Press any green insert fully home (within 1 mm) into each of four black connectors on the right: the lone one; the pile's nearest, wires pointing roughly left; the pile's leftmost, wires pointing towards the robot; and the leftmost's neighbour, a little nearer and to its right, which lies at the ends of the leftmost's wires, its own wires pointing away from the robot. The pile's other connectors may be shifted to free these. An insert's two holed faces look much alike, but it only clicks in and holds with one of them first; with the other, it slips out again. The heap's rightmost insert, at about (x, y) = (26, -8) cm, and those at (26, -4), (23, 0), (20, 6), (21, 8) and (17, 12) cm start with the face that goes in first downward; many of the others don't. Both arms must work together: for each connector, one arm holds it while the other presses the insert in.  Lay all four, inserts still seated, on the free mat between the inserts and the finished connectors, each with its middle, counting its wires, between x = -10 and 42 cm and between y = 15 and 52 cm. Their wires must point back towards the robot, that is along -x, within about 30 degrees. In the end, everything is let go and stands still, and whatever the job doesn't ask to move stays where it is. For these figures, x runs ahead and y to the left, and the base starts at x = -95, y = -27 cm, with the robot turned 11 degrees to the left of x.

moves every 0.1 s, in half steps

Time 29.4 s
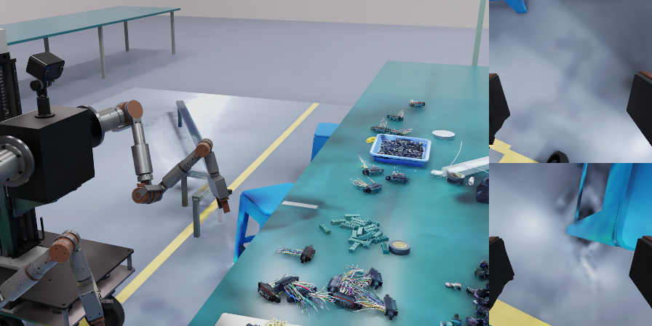C520 R394765612525597493531485406072e316740604 L477764823525596492531484406072e402745819 E500524

R504498505500498500500e502498499 B500500501
R506500515503494501500e507496497
R517492532506484500500e518490497
R526486550509476501500e530484495
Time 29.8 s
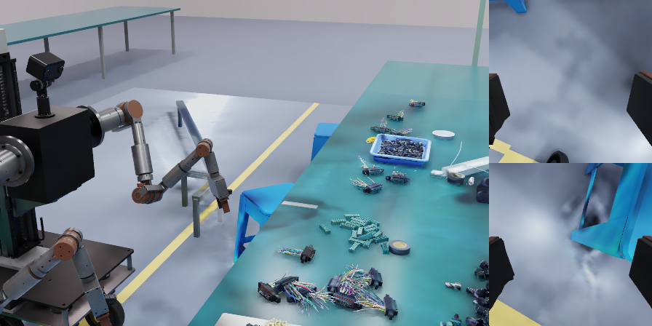C520 R398763618526597498539488409072e319738603 L477764823525596492531484406072e402745819 E500524

R534478566509470501500e543478494
R537470580511464500500e551470493
R537462591513458499500e557464491
R533456597513454499500e561456491
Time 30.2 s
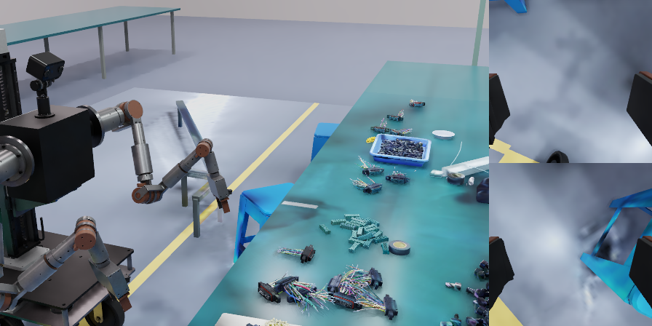C520 R406756637525596514563495423072e330731602 L477764823525596492531484406072e402745819 E500524

R526450599511450500500e565448490
R515446599509448501500e567438489
R504444595510450503500e566430487
R494442586508450505500e564420488
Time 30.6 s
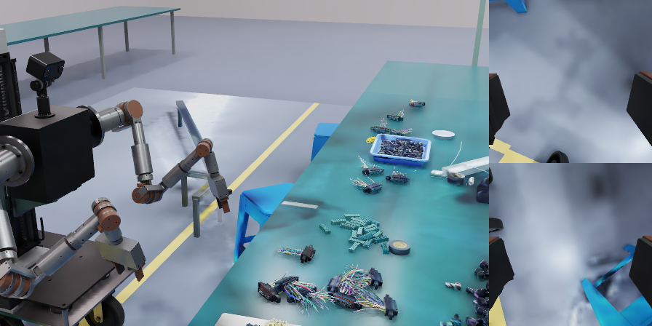C520 R408744660516594531588501453072e344718600 L477764823525596492531484406072e402745819 E500524

R488442573505450507500e561412487
R481442561503454507500e557404487
R476442548501458508500e548400486
R472442532499462509500e540394487
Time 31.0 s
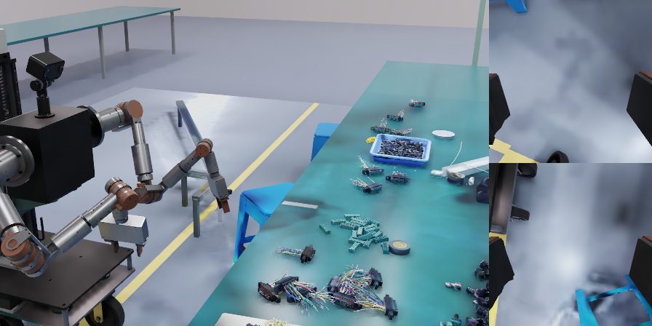C520 R403732673499593536599507486072e356698598 L477764823525596492531484406072e402745819 E500524

R473444519498468511500e532390488
R477446507498476511500e523390487
R481446496497482510500e513390489
R484444487497486510500e505390490
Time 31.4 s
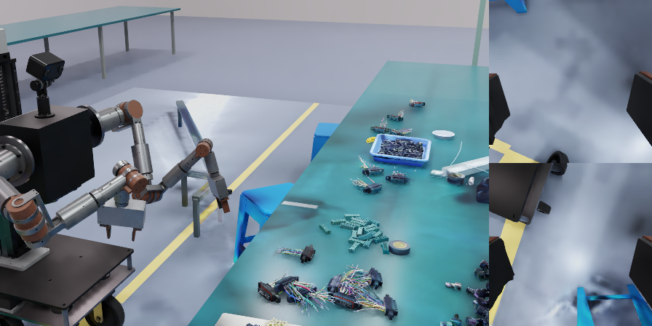C520 R398720676485593534599515504072e361675596 L477764823525596492531484406072e402745819 E500524

R490444480497492510500e496394491
R496446478498496507500e491400493
R499446475e484406493
R504448473499504503500e481414495
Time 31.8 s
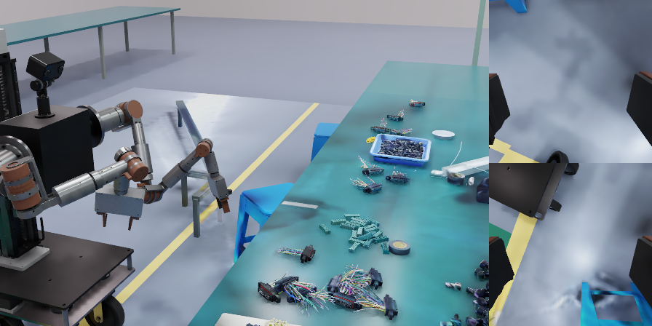C520 R397709672480592533598519507072e359654594 L477764823525596492531484406072e402745819 E500524

R507450474499506503500e480424497
R510454475501506502500e478434498
R508460477500506500500e478446498
R507468478500506500500e480458497
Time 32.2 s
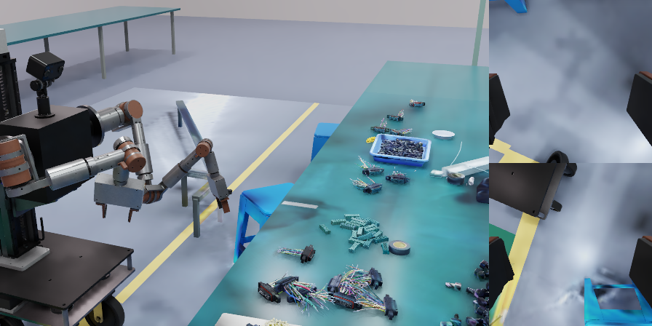C520 R398699668480592534598520503072e355641594 L477764823525596492531484406072e402745819 E500524

R506478483502504499500e483472496
R504488488e490486497
R502496493e497496497
hold
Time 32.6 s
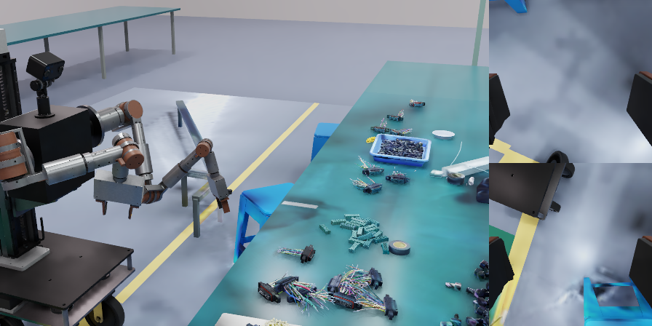C520 R399697667482592535598519502072e353637594 L477764823525596492531484406072e402745819 E500524

R499504498
R499504496
R500502496
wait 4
L503500501e501500504
L511498506501502497500e507502512
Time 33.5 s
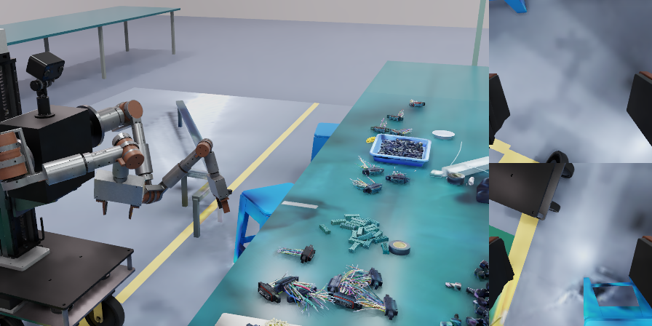C520 R399697667482592535598519502072e353637594 L477764823525596491531484406072e402745819 E500524

L520494514500502496500e513506523
L531490525501504491500e521506537
L540486532502506489500e526508550
L547484538502506489500e533506562
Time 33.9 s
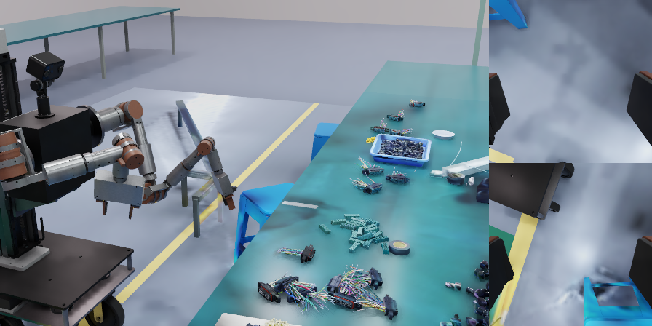C520 R399697667482592535598519502072e353637594 L484762828531595491526482405072e406746828 E500524

L555478543501508487500e539504573
L559470548503510486500e543500584
L559464552505512485500e545496594
L559458552505514485500e544490603
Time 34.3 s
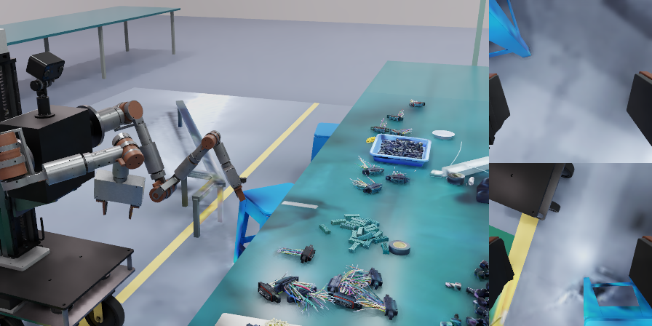C520 R399697667482592535598519502072e353637594 L495756836540591489517481403072e414746843 E500524

L558452555505516485500e545480611
L553446555507518484500e543470618
L548440552508518486500e543460623
L541436551509520490500e542446625
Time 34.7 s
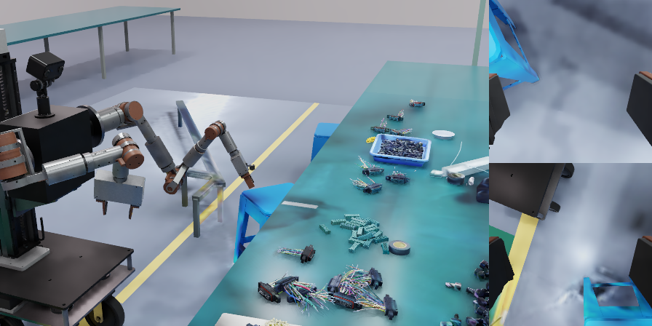C520 R399697667482592535598519502072e353637594 L507744847548587486500484401072e424739871 E500524

L533432547507520491500e538434627
L523430543508520493500e531422625
L513430540511522496500e528408622
L505430535511522500500e525396615
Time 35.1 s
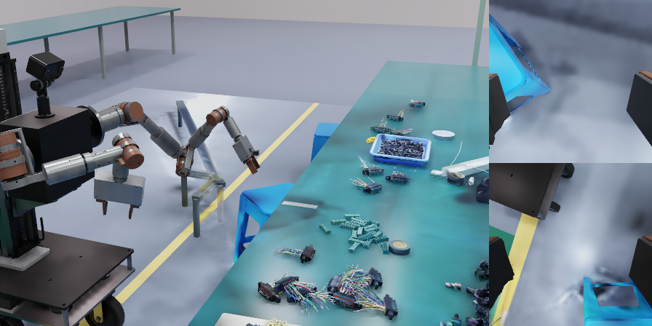C520 R399697667482592535598519502072e353637594 L511729854549586483483490402072e431722896 E500524

L494430530511520502500e519384606
L484430525510518505500e512374598
L475432518512518508500e507366585
L467434515513516510500e502360572
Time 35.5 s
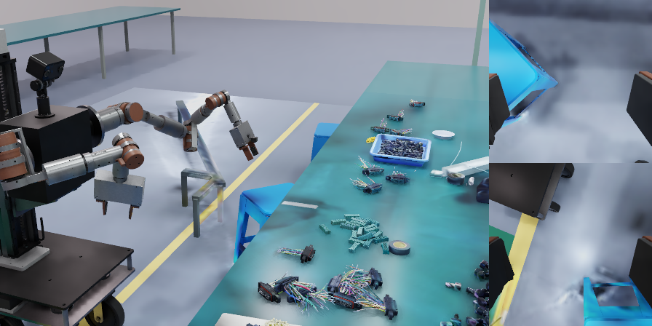C520 R399697667482592535598519502072e353637594 L507715858542589482469495405072e433696915 E500524

L459438511511514511500e495356560
L453442507511510513500e490354547
L448444503512508515500e488352530
L444446498511506517500e483354517
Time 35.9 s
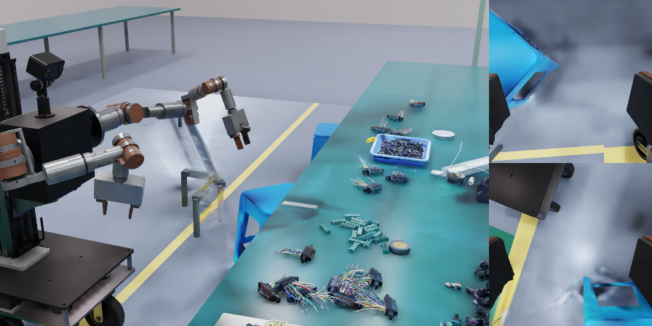C520 R400697667482592535598519502072e353637594 L496703858531594485462498407072e431666925 E500524

L442450494511504517500e481358505
L443454490508502516500e476366494
L441464486509500518500e476374483
L443458486508496514500e472384478
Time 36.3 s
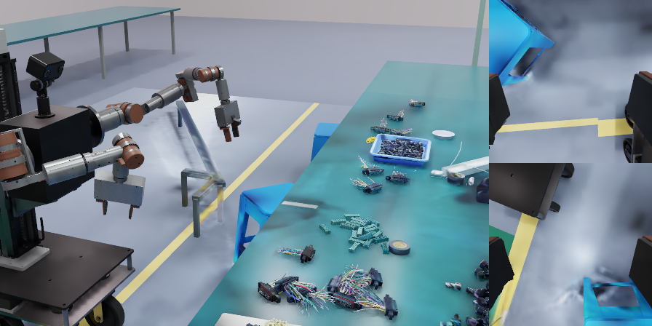C520 R400697667482592535598519502072e353637594 L485695856519598490461498408072e427641924 E500524

L446464482508494514500e473392470
L448470482508494514500e474402465
L452474482507494512500e474414465
L459478482506494510500e476426464
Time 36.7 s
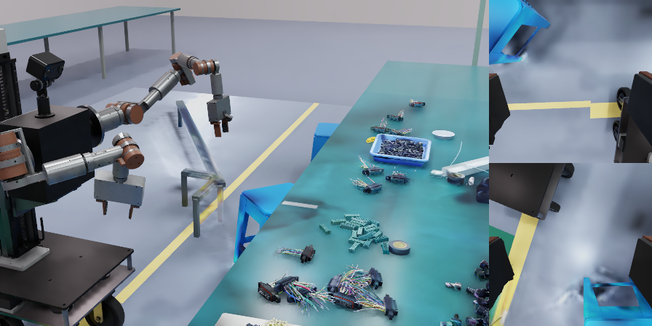C520 R400697667482592535598519502072e353637594 L474688852510599495465498406072e422621918 E500524

L464480484505494509500e477438468
L469484486505494507500e480450471
L476488488502496506500e482462477
L483492489e487472483
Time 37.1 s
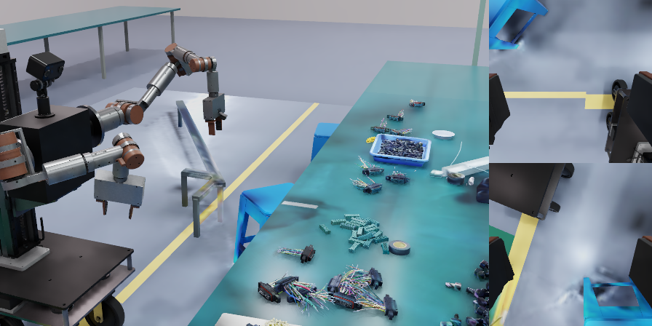C520 R400697667482592535598519502072e353637594 L467685848504600497469499405072e418610911 E500524

L492496495501498502500e492484490
Le498494494
hold
hold
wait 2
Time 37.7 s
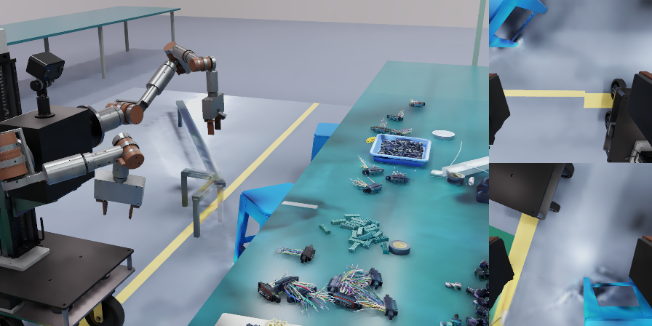C520 R400697667482592535598519502072e353637594 L466685848503600498469499405072e417608910 E500524

R500500500500502500460 L500500500500500500460
R500500500500502500460 L500500500500500500460
R500502500500500500471 L500500500500500500478
R500502500500500500487 L500500500500500500494
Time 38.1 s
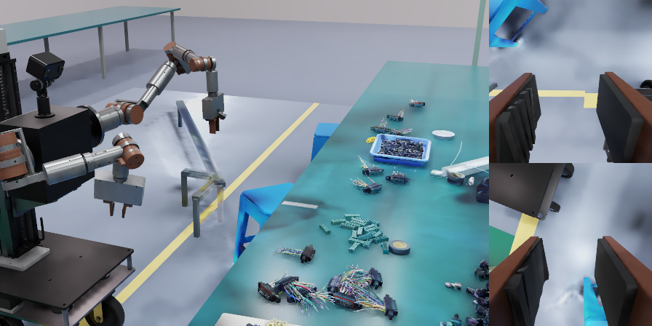C520 R400697667482592535598519502027e353637594 L466685848503600498470499405033e417608910 E500524

R500500500500500500494
hold
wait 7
B504503499
B509505497
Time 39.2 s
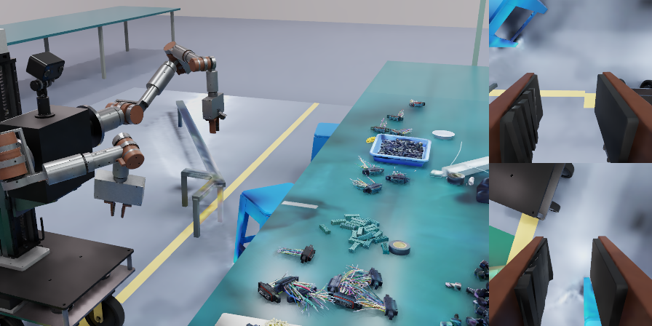C520 R400697667482592535598519502024e353637594 L467685848503600498470499405031e418608910 E500524

B513507496
B516509495
B517510495
B517510494
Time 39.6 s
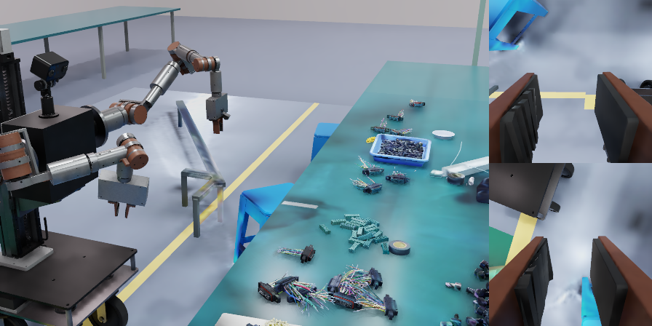C520 R403697666482592535598519501024e356637594 L471685847503600498469499405031e422608910 E500524

B517510494
B517510494
B517510494
B517510494
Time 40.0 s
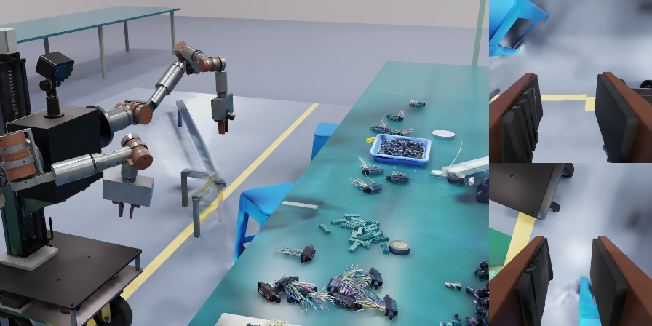C520 R407697666482592535598519500024e359637594 L477685845503600497468499405031e428608909 E500524

B518510494
B518510494
B517510494
B517511495
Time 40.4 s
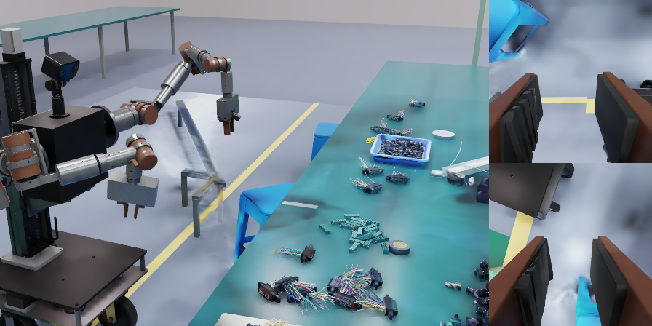C520 R411697665483592536598519499024e362637593 L482685844503600497467499406031e435608908 E500524

B517511494
B517511494
B517510494
B517510494
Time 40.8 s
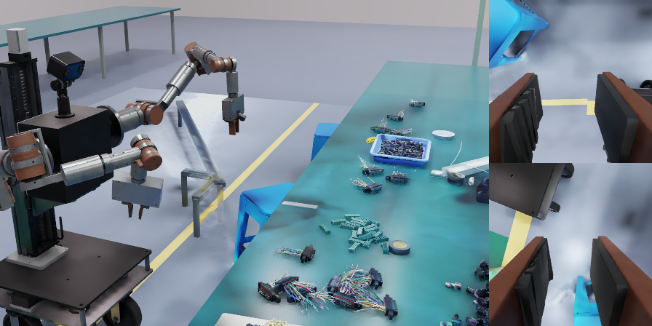C520 R414697664483592536598519498024e365637593 L488685842503600497466499406031e441608907 E500524

B517510494
B517510494
B517510494
B517510494
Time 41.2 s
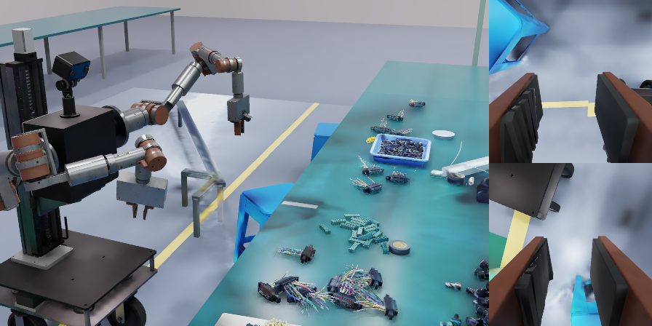C520 R418697663483592536598519497024e368637593 L493685841503600497465499406031e447608906 E500524

B517510494
B517511494
B517511494
B517511494
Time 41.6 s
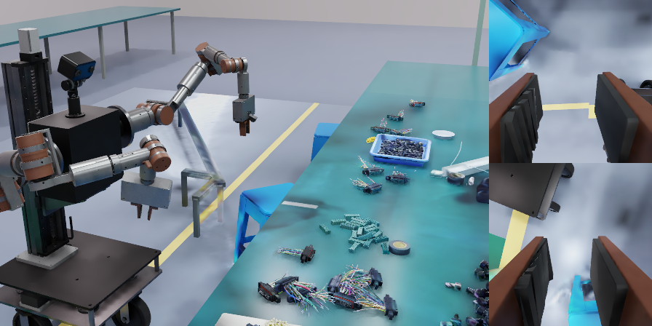C520 R422697663484592536598519496024e371637593 L499685839503600497464499407031e454608904 E500524

B517510495
B517510494
B517510494
B517510494
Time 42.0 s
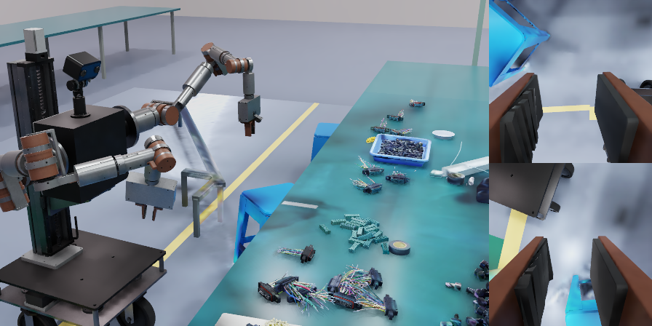C520 R425697662484592536598519495024e374637593 L505685838503600497463499407031e460608903 E500524

B517510494
B517510494
B517511494
B517511494
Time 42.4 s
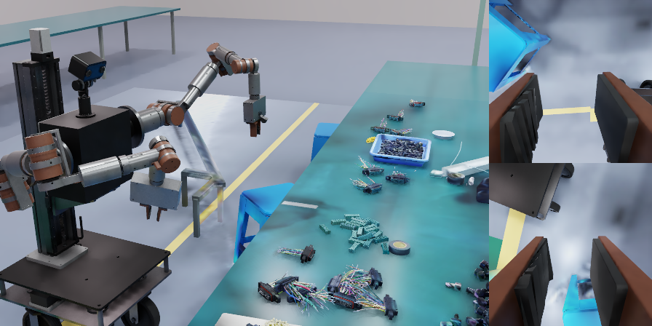C520 R429697661485592536598519494024e377637592 L511685836503600497462499408031e466608902 E500524

B517511494
B517510494
B517510494
B517510494
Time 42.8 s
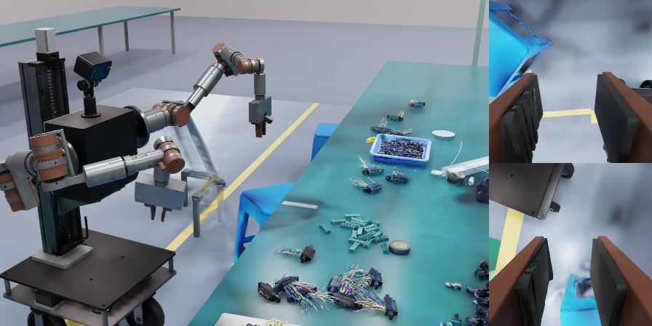C520 R433697660485592537598519493024e380637592 L516685834503600497461499408031e473608901 E500524

B517510494
B517511494
B517510494
B517511494
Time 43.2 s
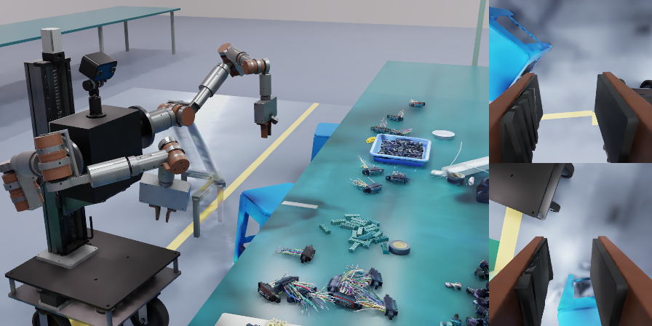C520 R436697659485592537598519492023e382637592 L522685832503600497460499408031e479608899 E500524

B517510495
B517510495
B517510494
B517510494
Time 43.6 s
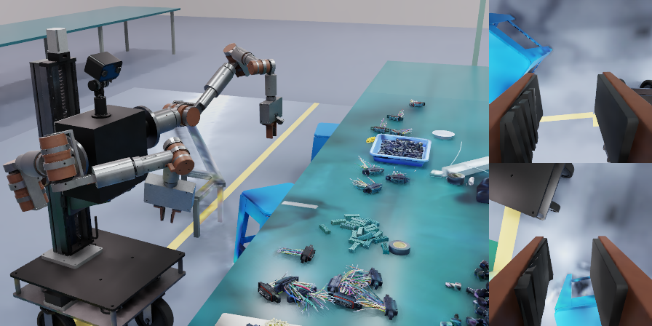C520 R440697658486592537598519491023e386637591 L527685830503600497459499409031e485608898 E500524

B517511494
B517511494
B517511494
B517510494
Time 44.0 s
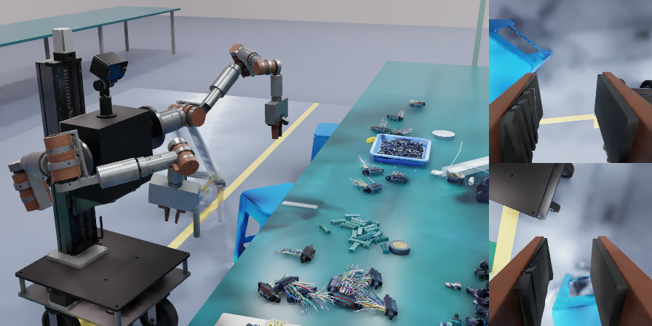C520 R444697657486592537598519490023e388637591 L533685828503600497458499409031e492608896 E500524

B517510494
B517510494
B517510494
B517511494
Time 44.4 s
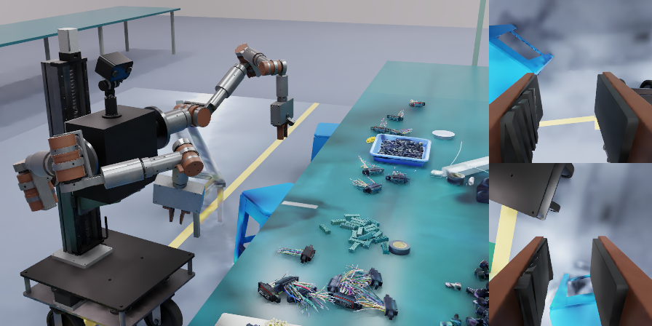C520 R447697656487592537598519489023e391637590 L538685826503600497457499410031e498608895 E500524

B517511494
B517511494
B517510494
B517510494
